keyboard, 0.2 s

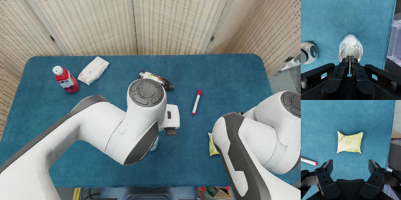R 308 677 139, 0 100 -1, 2 -1 -100, 70. L -9 642 148, -1 100 -1, 3 -1 -100, 3. Camera 879, 0 92 39, 100 0 0

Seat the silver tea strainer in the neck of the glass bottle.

L> r1 x3
